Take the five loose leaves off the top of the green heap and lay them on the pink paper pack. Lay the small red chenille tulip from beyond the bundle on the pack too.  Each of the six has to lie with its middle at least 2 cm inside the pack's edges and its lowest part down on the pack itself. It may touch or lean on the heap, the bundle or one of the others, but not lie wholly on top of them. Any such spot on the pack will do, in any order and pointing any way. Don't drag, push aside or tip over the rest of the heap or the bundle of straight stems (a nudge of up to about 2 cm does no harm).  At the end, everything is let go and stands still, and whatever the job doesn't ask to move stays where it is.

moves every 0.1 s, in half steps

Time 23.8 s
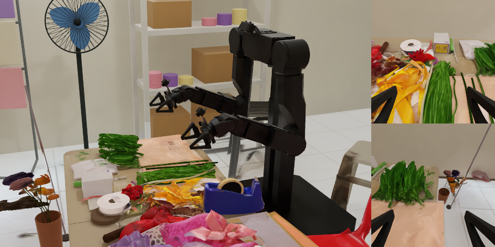C520 R460664742412534466464500593099e564678794 L499665638412536469467501594099e612678666

R498512476503500491460
R497526450508498479460 L504504495
R493524421506494477460 L504504495
R493526410506494477460 L501504496
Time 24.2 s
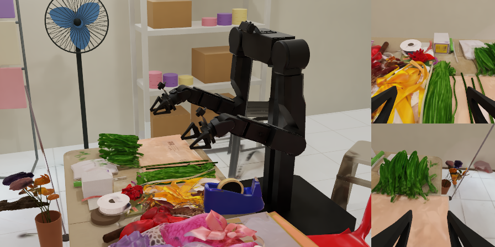C520 R459668735418548469464499593041e559678788 L499665638412536469467501594099e612678666

R496528428508494479475
R496530428508494477491
R495532426512496474500
R496526424506494479500e448490462
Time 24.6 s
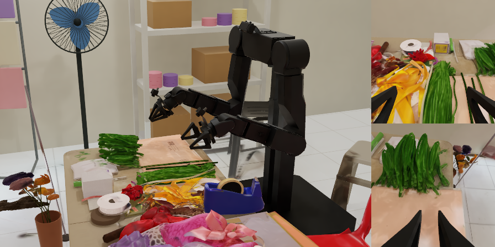C520 R458673726426562472463498593023e552678778 L499665638412536469467501594099e612678666

R497526422506494479500e444486467
R496536428512492474500
R494530436510494478500
R491530433507496481500
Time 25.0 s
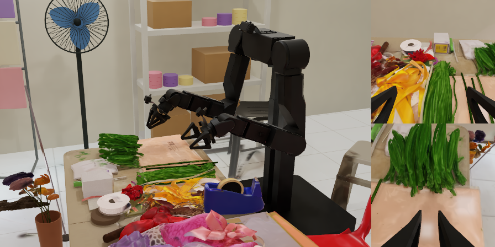C520 R457678712438574474461500592023e541675771 L499665638412536469467501594099e612678666

R491538437506496483500e451480471
R488538446508496484500e447478483
R493530461509492488500
R488528481505498493500
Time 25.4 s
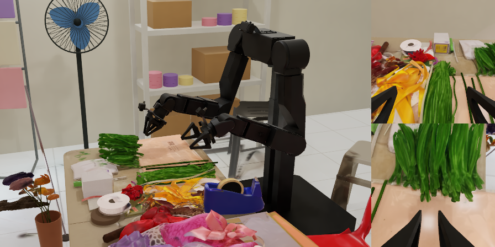C520 R454683704445580477460499592023e534672766 L499665638412536469467501594099e612678666

R491528484
R491524484e475490510
R493518485e472490513
R488514491503494503500
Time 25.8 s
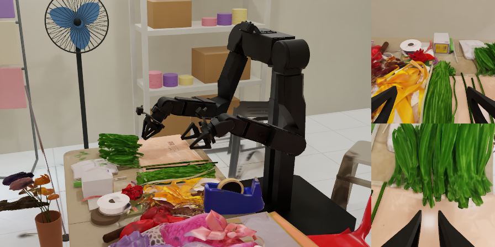C520 R452686702445580476460500592023e531670767 L499665638412536469467501594099e612678666

R489518496
R494520493
R493516491
R495510492e478490509
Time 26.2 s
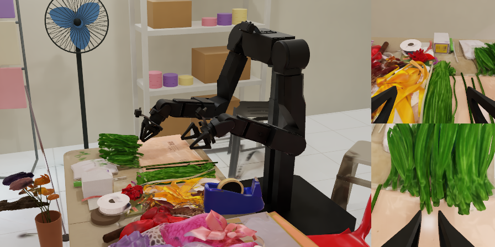C520 R450689701446580476460501592023e529670767 L499665638412536469467501594099e612678666

R498506493e479490510
hold
hold
R501504496
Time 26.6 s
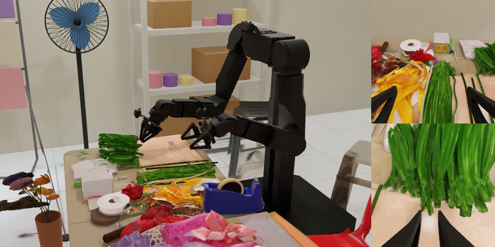C520 R450689701446580476460500591023e527669768 L499665638412536469467501594099e612678666

R501502496
hold
hold
hold
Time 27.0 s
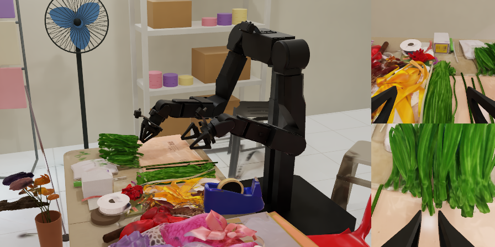C520 R450689701446581476459500591023e527669768 L499665638412536469467501594099e612678666

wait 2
R492508497
R485514494
R487518495
R491516495
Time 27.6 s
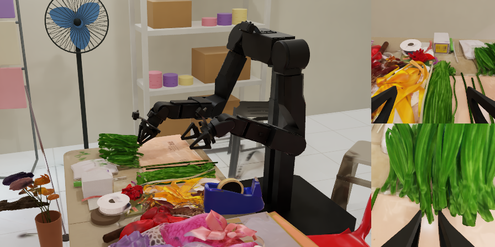C520 R447692700445580476459499591023e526668768 L499665638412536469467501594099e612678666

R498512495e487492501
R497508497e485492505
R496502500504500501477
R498502506503502499477
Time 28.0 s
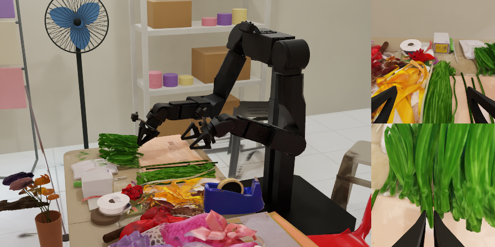C520 R447693699446581476459500591007e524667768 L499665638412536469467501594099e612678666

R502502501500500500490
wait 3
R500494500
R498488499
R494476498
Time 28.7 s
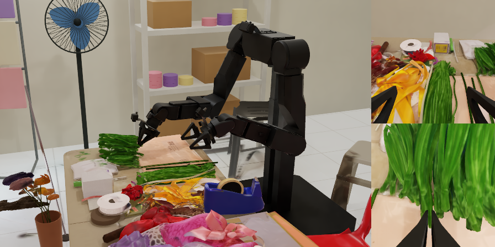C520 R447693699447581476459500591005e523667768 L499665638412536469467501594099e612678666

R491464497
R491448497
R494440498e476486508
R494456500e479488510
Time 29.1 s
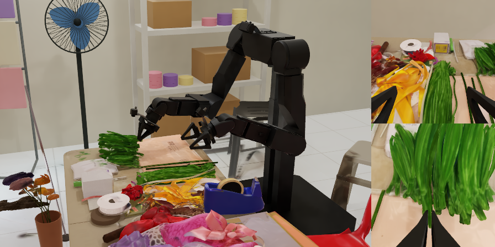C520 R447686699447582477460500592005e521665768 L499665638412536469467501594099e612678666

R494476498
R499492497
R501494496
R501494496
R501494496
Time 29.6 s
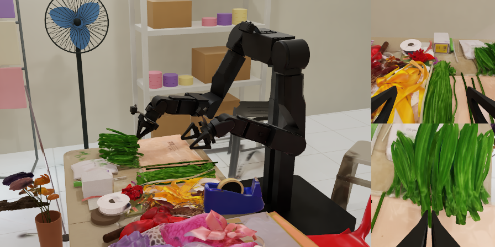C520 R446684700446581477459499591005e520664769 L499665638412536469467501594099e612678666

R501494496
R501496496
hold
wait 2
R522502510501498496496
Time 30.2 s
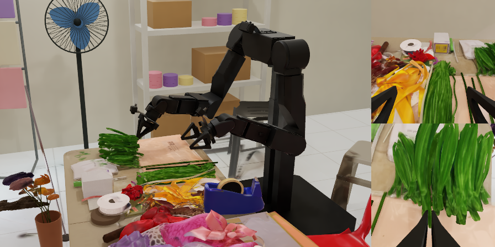C520 R447684699447581476459500591005e520665770 L499665638412536469467501594099e612678666

R545504523505498493496
R560506535505498493496
R569522544505498491496
R566518546507498494496
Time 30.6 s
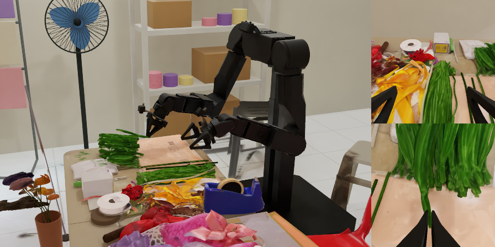C520 R458685704453585477457501590005e525668774 L499665638412536469467501594099e612678666

R540508530
R541508528503498497496
R553514535507498494496
R566524546507498494496
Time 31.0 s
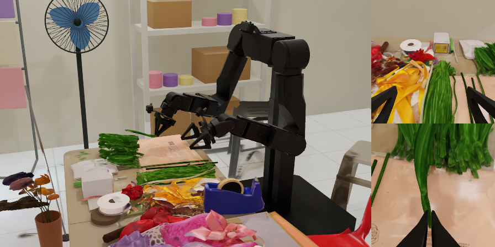C520 R468686709457587478456501590005e530671780 L499665638412536469467501594099e612678666

R547520534506498496496e524508539
R542522530506498496496e520506537
R547530534507498492496
R562538540506498489496
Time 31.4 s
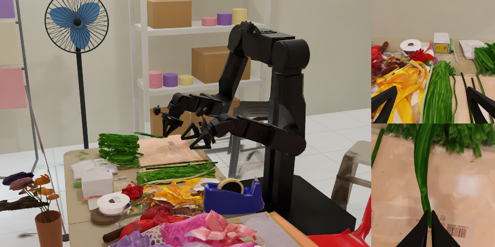C520 R477690715461590480455500589005e535672786 L499665638412536469467501594099e612678666

R548536531505498491496
R539540527511498483496
R539550527516500474496
R524542522511500483496
